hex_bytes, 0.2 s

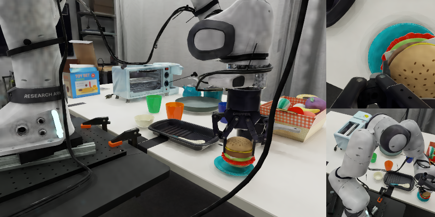R 192 245 466, 1 100 0, 96 -1 -28, 63. Camera 296, 0 28 96, 100 0 0

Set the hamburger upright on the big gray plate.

8ED7D96DC8097FB71EBD0
